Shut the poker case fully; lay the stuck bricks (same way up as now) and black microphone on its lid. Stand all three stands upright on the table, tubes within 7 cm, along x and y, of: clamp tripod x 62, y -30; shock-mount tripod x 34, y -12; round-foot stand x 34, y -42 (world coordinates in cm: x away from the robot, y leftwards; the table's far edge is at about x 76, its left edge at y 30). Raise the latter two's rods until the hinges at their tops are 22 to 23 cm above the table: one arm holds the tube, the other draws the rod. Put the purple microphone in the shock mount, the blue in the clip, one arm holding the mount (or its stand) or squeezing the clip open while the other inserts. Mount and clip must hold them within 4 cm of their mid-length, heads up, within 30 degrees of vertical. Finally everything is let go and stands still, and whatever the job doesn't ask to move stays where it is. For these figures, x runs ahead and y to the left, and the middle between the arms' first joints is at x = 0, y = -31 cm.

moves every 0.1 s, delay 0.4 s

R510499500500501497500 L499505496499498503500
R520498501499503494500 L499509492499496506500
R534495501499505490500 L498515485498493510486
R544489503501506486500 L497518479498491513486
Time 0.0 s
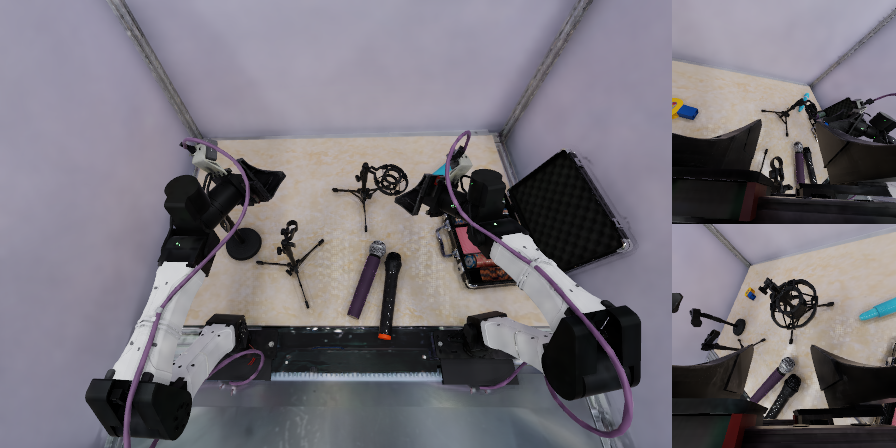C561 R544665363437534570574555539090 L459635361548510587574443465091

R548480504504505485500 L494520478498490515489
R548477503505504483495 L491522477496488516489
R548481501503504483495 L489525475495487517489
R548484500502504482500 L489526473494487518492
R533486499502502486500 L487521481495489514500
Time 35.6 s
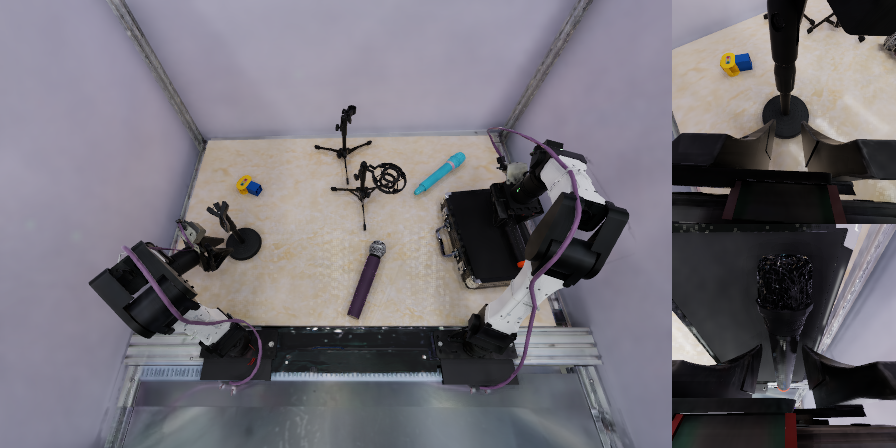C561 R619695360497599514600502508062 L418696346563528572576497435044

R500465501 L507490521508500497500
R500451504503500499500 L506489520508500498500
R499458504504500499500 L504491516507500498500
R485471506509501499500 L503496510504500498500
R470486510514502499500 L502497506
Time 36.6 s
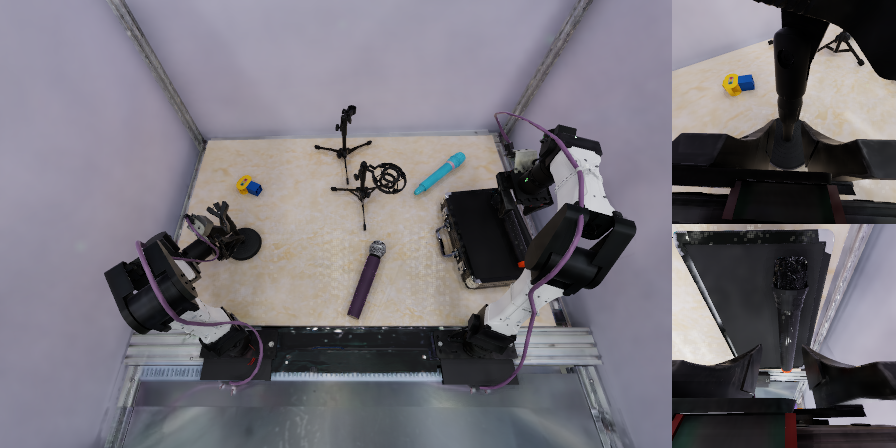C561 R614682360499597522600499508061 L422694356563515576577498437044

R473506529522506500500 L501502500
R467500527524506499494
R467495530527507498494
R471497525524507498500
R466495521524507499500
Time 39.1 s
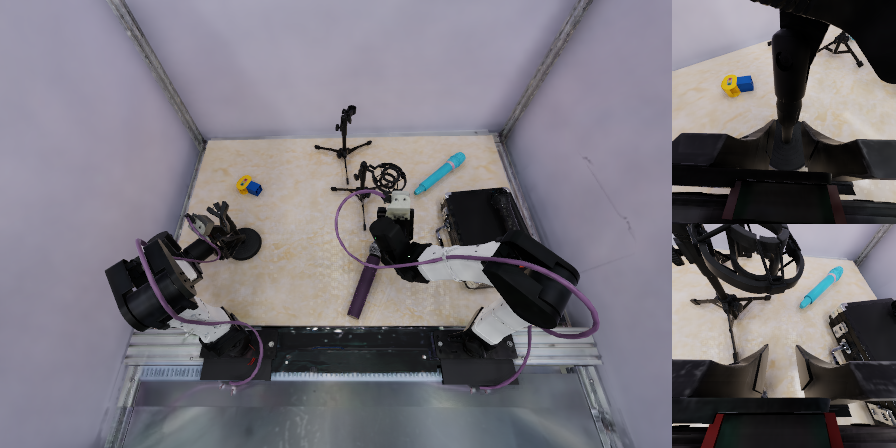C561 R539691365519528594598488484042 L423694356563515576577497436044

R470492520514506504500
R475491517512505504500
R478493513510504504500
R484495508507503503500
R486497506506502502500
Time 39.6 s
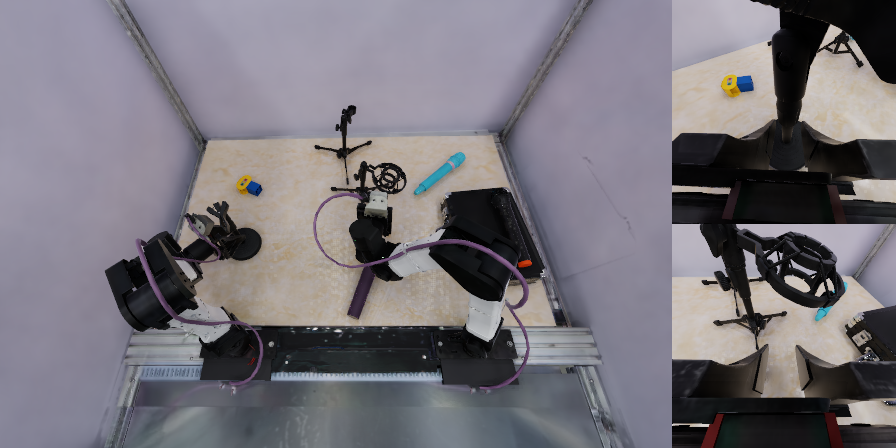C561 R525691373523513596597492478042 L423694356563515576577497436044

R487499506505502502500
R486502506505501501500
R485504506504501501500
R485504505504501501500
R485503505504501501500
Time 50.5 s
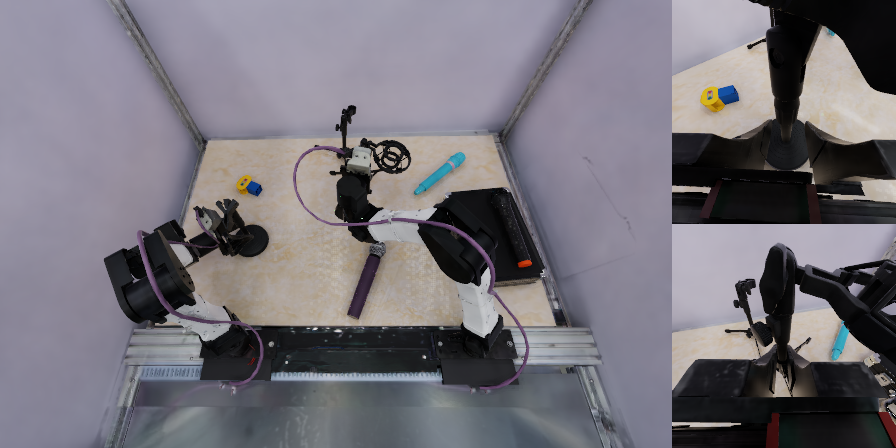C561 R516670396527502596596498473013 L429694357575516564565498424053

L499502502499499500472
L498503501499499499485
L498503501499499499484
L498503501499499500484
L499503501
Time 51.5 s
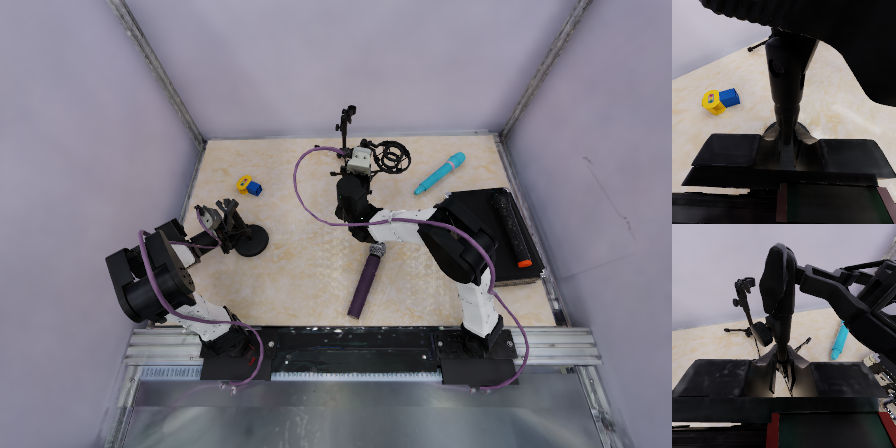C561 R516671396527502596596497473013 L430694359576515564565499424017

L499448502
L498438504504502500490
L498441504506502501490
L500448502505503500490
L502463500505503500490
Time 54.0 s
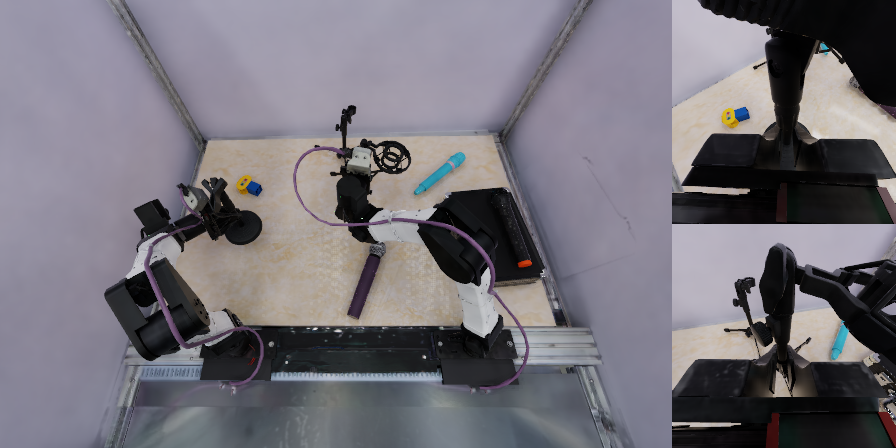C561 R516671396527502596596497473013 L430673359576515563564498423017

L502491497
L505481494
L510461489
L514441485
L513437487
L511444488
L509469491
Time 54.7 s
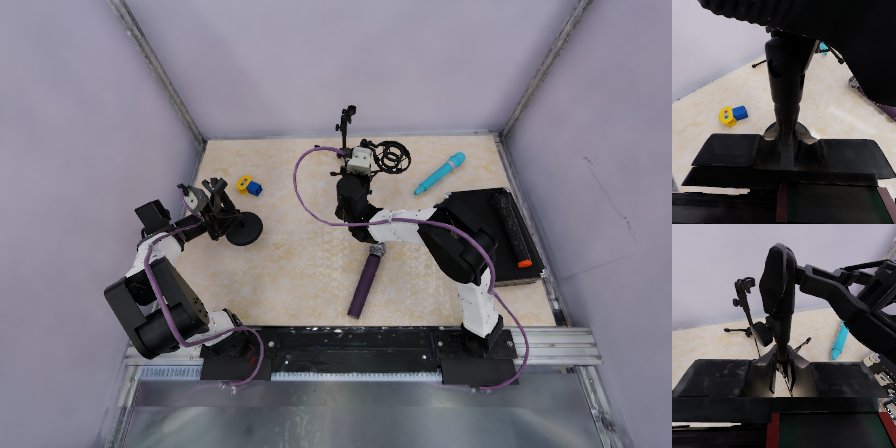C561 R516671396527502596596497473013 L430672358576515563564496423017

L507489493495499498490
L505497496495500499490
L504496498
L503496499
L501495500
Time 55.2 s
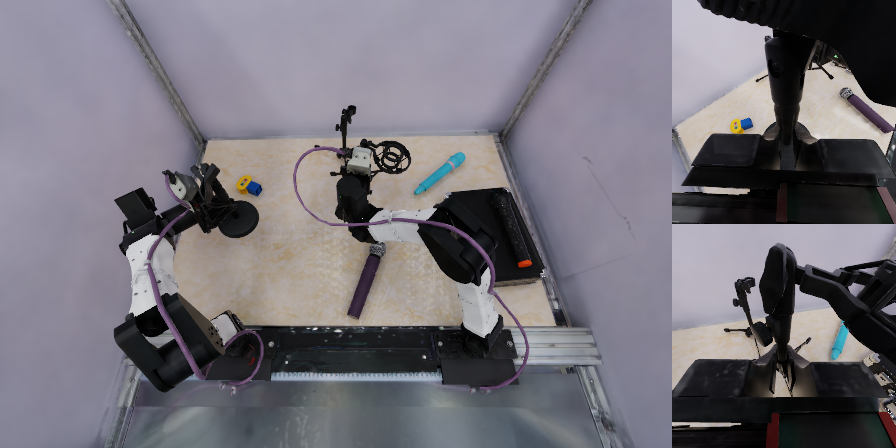C561 R516671396527502596596497473013 L433654354576514564565499424017

L500495501501499503490
L499497501501499503490
hold
hold
L498499501
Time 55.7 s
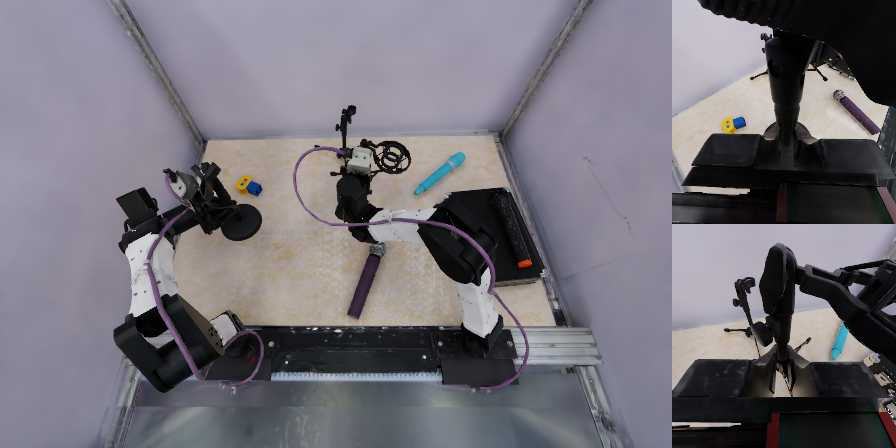C561 R516671396527502596596497473013 L434654354576514563564496423017

hold
hold
hold
hold
hold
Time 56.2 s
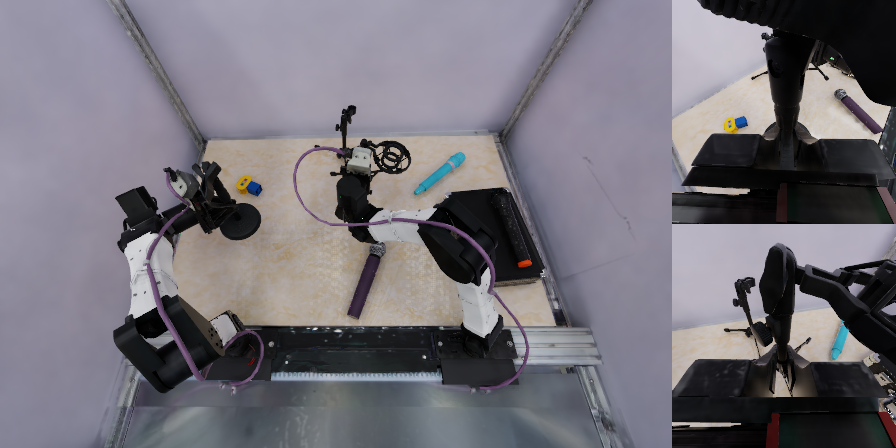C561 R516671396527502596596497473013 L434654354576516563565497424017

R492500496500496500490
R484501491500492500490
R471501484500486500490
R458499478501481501490
R456494479502480502490
R454489478503479504490
R456486479503479505490
R461483481503481505490
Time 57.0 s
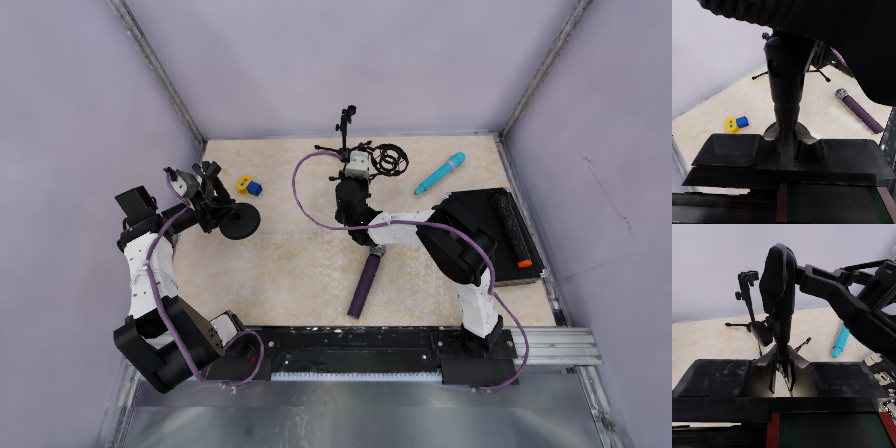C561 R512675392520504598598494480013 L434653354576516564565497424017

R458482479504479506490
R455482477504478506490
R459483479503480506490
R456483477503479506490
R454482476503478506490
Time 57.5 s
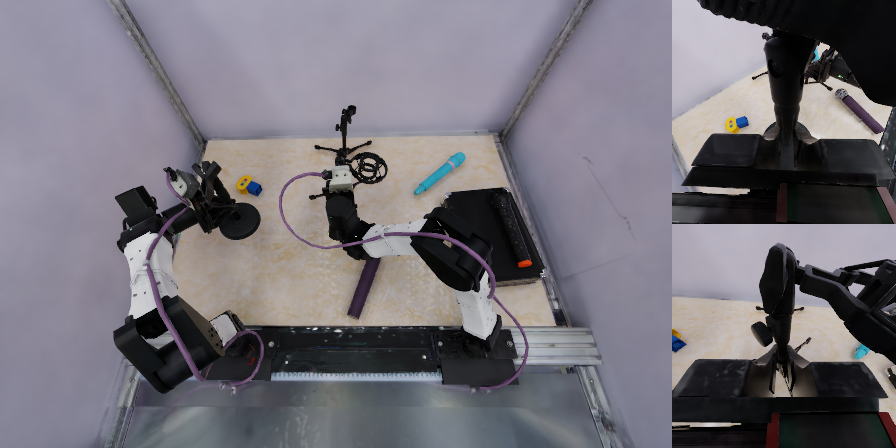C561 R497677384496506600600493504013 L434653354576516564565497424017

R458483478503480506490
R455484476502479506490
R454484475502478506490
R456485477502479506490
R458497479502481506490
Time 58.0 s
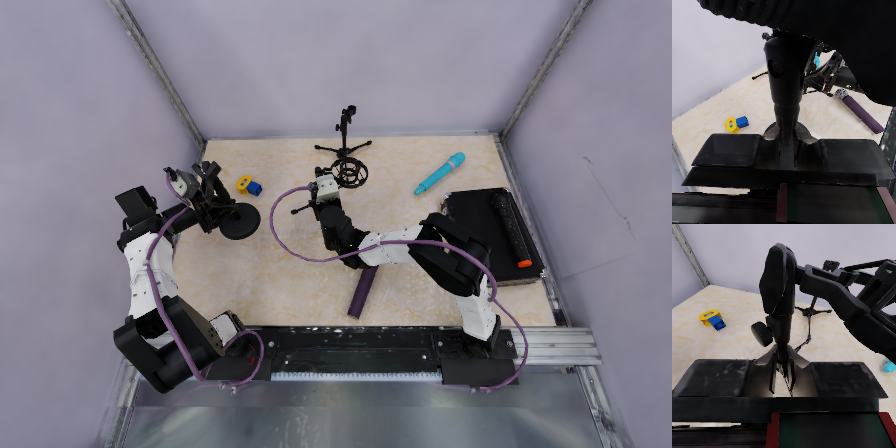C561 R482678376471507595595494530013 L434653354576516564565497424017

R461507482502483506490
R467510487502487505490
R475518492502491505490
R482516495502494506490
R486510498503496508490
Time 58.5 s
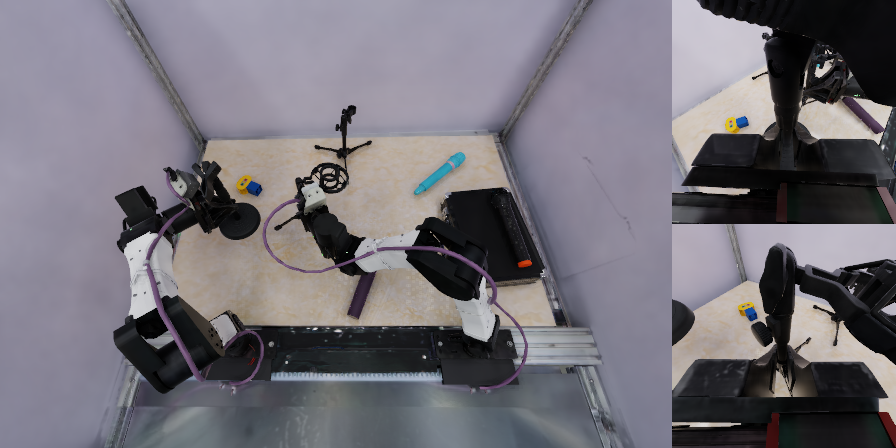C561 R471678369452507588588495548013 L434653354576516564565497424017

R489505499503497508490
R491504499503498508490
R493503499503498507490
R494504499502499507490
R494504499502499506490
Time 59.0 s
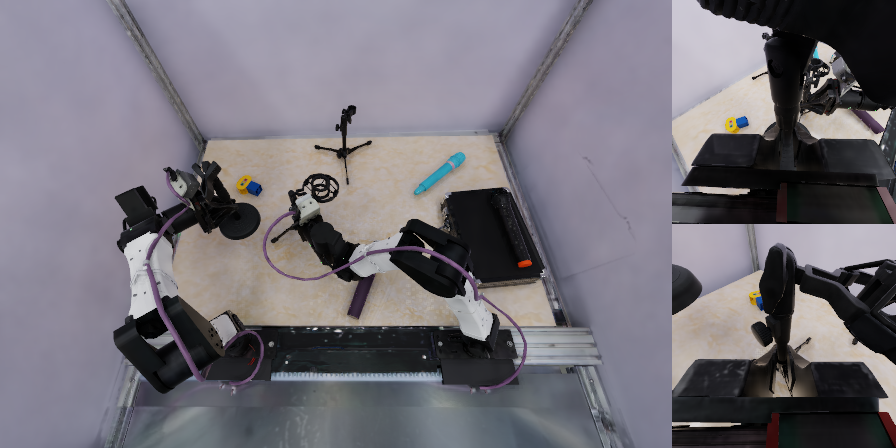C561 R467688367447509584584494554013 L434653354576516564565497424017

R495505499502499505490
R495506498502499505490
R496508498501499504490
R496508498501499503490
R497507498
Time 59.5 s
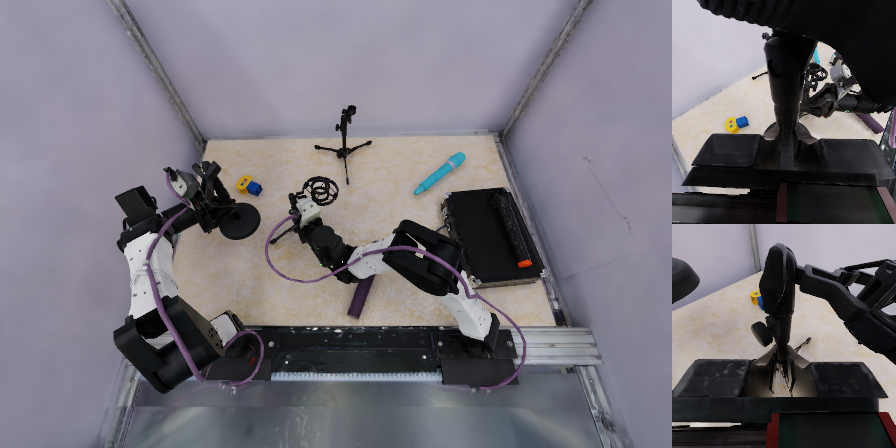C561 R466691367446506584584496554013 L434653354576516564565497424017

R497507498
R497507498
R497507498
R497507498
R497506498
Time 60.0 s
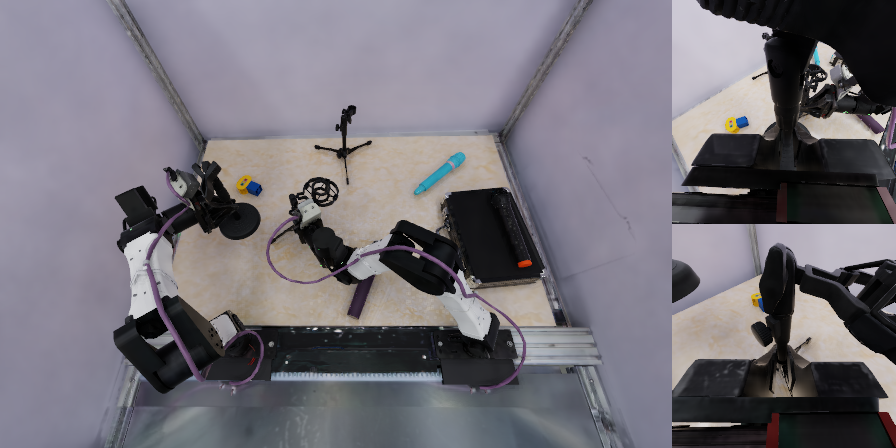C561 R466691367446505584584498554013 L434653354576516564565497424017

R498505498
R498505498
R498504498
R498504498
R498504498
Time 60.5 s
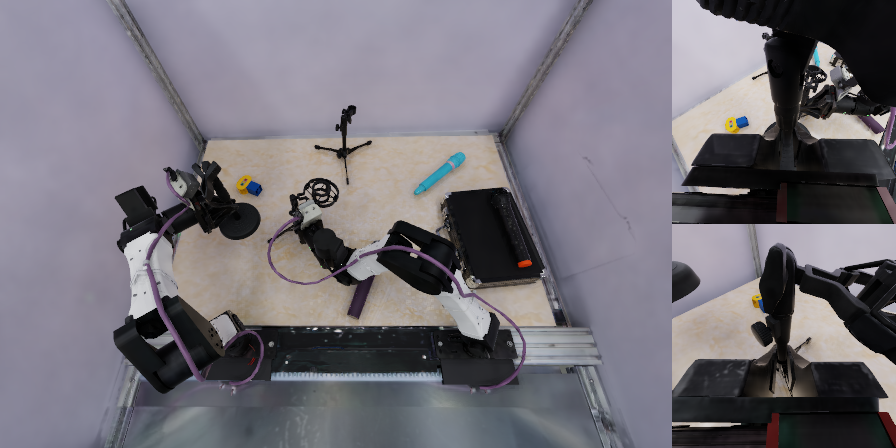C561 R466691367446502584584499554013 L434653354576516564565497424017

R498504498
R499504498
R499504498
R499504499
R500504499
R500504499
R500504499
R500504500
R500503500
R500503499
R500503499
R500504499
R500504500
R500503500499500499527
R500503500499500499527
R500503500499500499525
R502497502
R503493504502502503500
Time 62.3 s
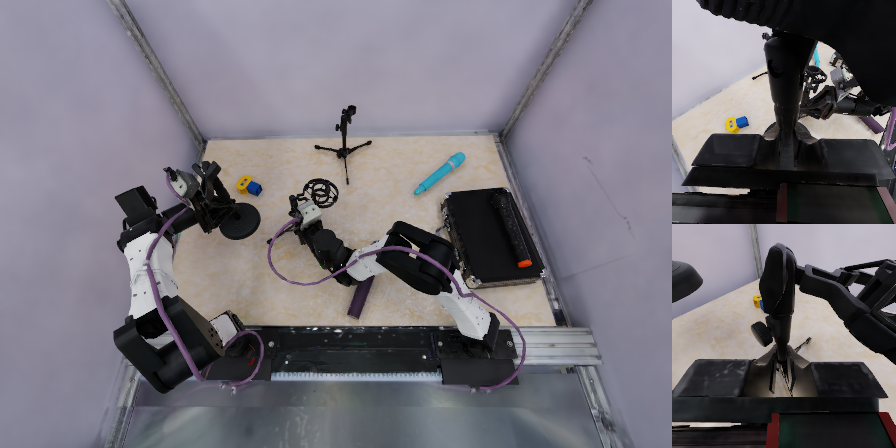C561 R465692367445502584584499555014 L434653354576516564565497424017

R503492505502502503500
R503492505502502503500
R503492504502502503500
R503493504502502503500
R502495503 L504500496498498501490
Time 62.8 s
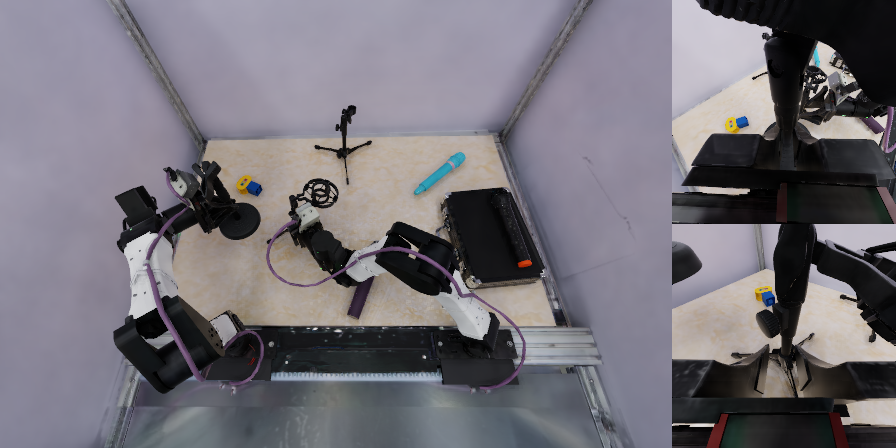C561 R465694365444506582583497556039 L434653354576516564565497424017

R502497503 L507500493495496502490
R508500493 L515501485490491505490
R513502483 L521504479484487508490
R523503473 L525510476479483509490
R529496466 L524517477475480507490
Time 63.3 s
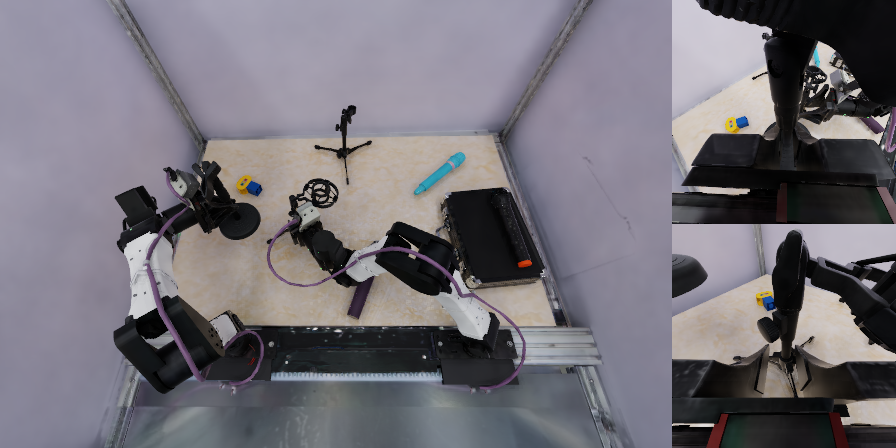C561 R464692366444503583583499556039 L434653353575516564565498424017

R524493469 L512523485476480505490
R529485481501501501500 L506525492478479504490
R533473494503502504500 L503524497481478505490
R542468500503503505500 L506520498483478507490
R531468502504503506500 L502515500488481506490
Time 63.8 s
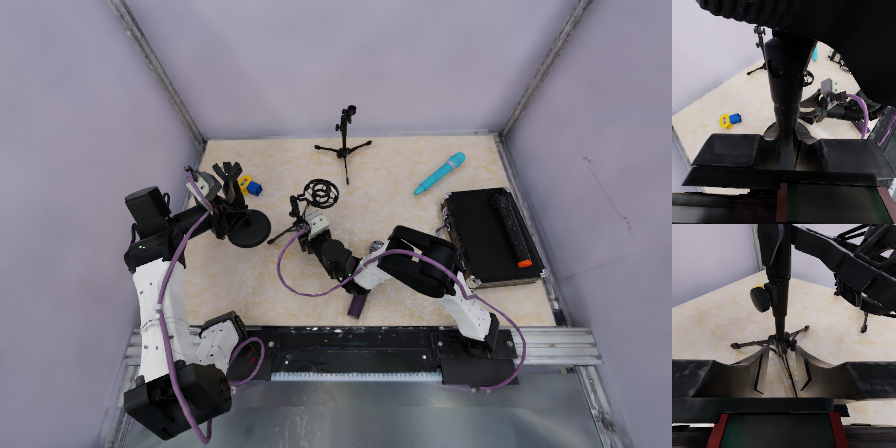C561 R473697358445506583583497556039 L448648344570530565569497428017

R533470507504503505500 L501513504491480505490
R534474506503502504500 L501510509494478504490
R544478505503502502500 L506508511497478505490
R534477505503502503500 L505505511499481504490
R532475504503501504500 L505504519503479502490
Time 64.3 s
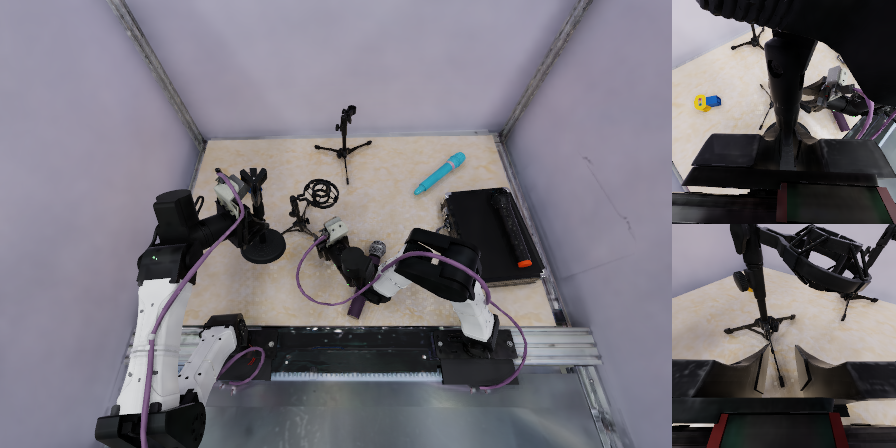C561 R484692356447503585585498553039 L456652338562545564576487436017

R532479503502501503500 L507504526506478501490
R542483502501501501500 L515504529509478500490
R533483503 L513499528509481499490
R532484502501502502500 L515495536513479496490
R532487501500502501500 L518493542517478494490
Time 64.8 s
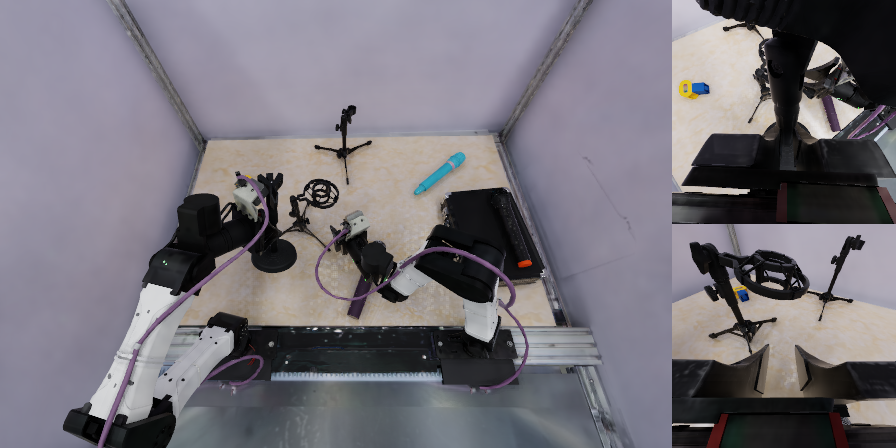C561 R499689358452503587587498548039 L464656335555552565581486443017

R542492500498503500500 L526494545521479492490
R534492501 L522490539519482492490
R534494500497502500500 L521485542520480490490
R533500499496502499500 L521480544522478489490
R542505498493504498500 L527480546524478488490
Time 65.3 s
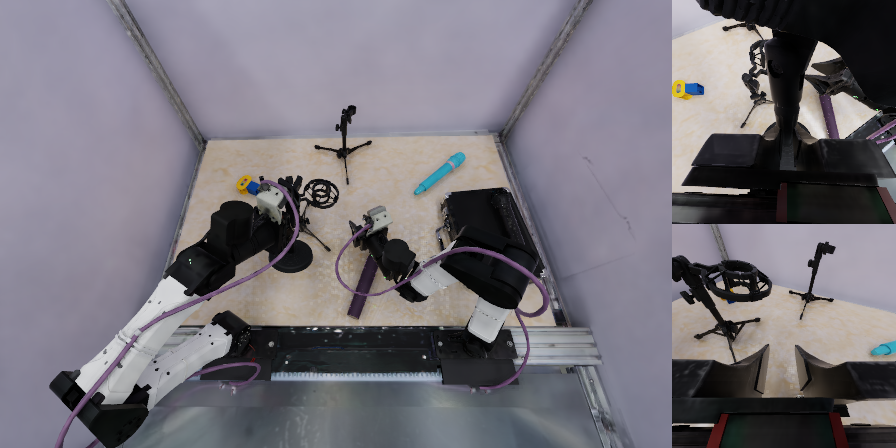C561 R514685360458502591591499542039 L476661337553550568583489445017

R533504499494503499500 L521482538521480488490
R532504498494503499500 L519482539520477488490
R533507498493502498500 L518480541520474488490
R542511497491504497500 L524481544521472487490
R533509497492503498500 L517480537519474487490
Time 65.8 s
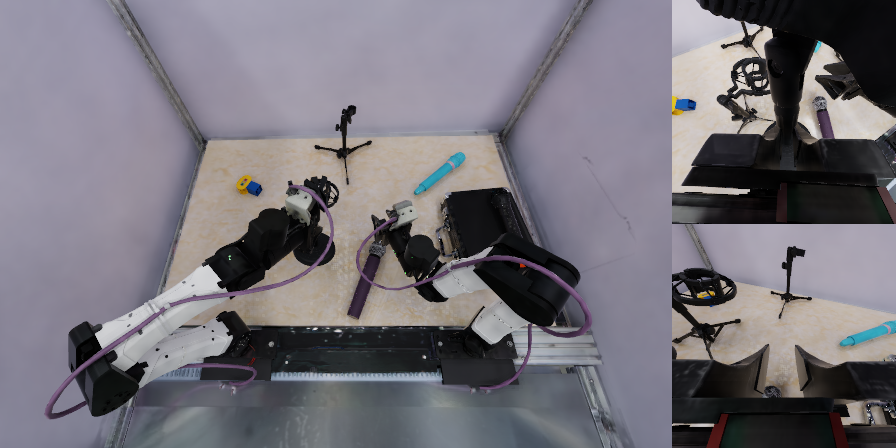C561 R530681362466502594594499534039 L489665343551542575584493447017

R531508496493502499500 L512476537519472487490
R532513496491502498500 L509468538519469486490
R542515496490504498500 L513468541519467486490
R532511495492503499500 L509467535517471486490
R529508494494503500500 L505468532517470486490
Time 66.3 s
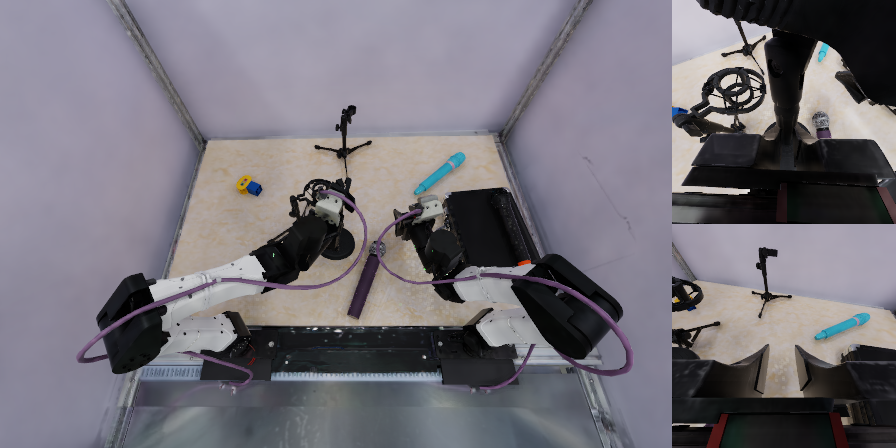C561 R543678363473504596596500527039 L500673350542537583589499455017

R530510493493504499500 L500470530516469487490
R540509494494507499500 L503473532515466489490
R531506494495505500500 L500475526513470489490
R529504493497506500500 L497479523512470490490
R529505493497506500500 L494481522512468491490
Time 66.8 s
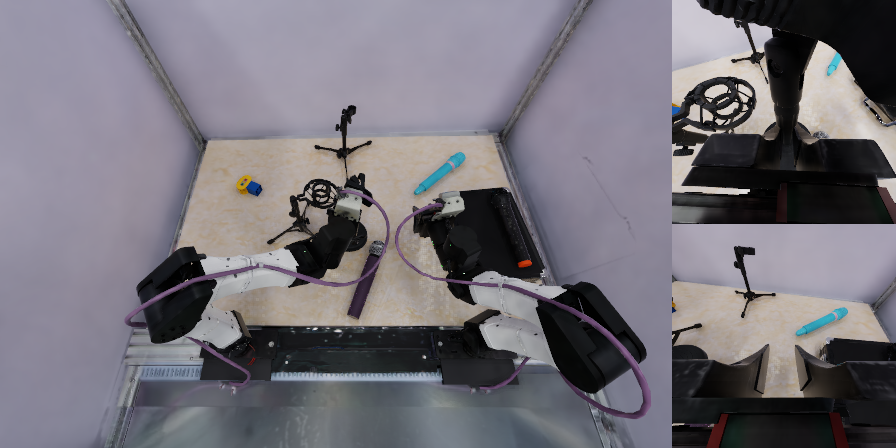C561 R558678364482508598598499518039 L508675358528529592595503470017

R538502493498510500500 L496484524512466492490
R538497493500510500500 L500492526511463494490
R532496493501509500500 L500499525509460497490
R518503494499505500500 L497502523509459499490
R507509495497501500500 L492502519509460500490
